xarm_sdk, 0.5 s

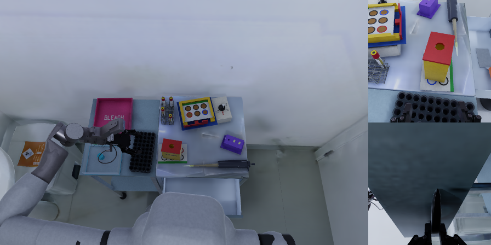R 79 -73 -92, 82 58 -2, -2 -1 -100, 11. L 376 192 131, 7 -79 -61, -99 -11 2, 68. Camera 30 -1 1134, 40 1 -92, 2 -100 0
right.set_servo_cartesian([79.3, -72.8, -92.1, -91.1, 0.4, -54.8])
right.set_gripper_position(130)
left.set_servo_cartesian([376.1, 191.9, 131.4, 178.0, -52.7, -82.3])
left.set_gripper_position(819)

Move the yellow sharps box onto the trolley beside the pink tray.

right.set_servo_cartesian([79.5, -72.9, -92.1, -91.1, 0.4, -54.8])
right.set_gripper_position(0)
left.set_servo_cartesian([383.1, 130.7, 157.0, 180.3, -50.8, -95.0])
left.set_gripper_position(828)
